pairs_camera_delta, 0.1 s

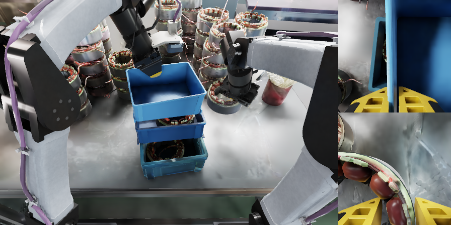R 230 -45 612, 33 34 88, 74 48 -47, 28. L -37 -116 534, 35 55 76, 24 73 -64, 4. Camera 556, -1 -68 -74

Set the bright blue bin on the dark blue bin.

R: position x=+0 y=+0 z=+0 grip=-28 | L: position x=+11 y=+8 z=+1 rotation rx=-1.5 ry=+2.9 rz=+0.1 grip=-4
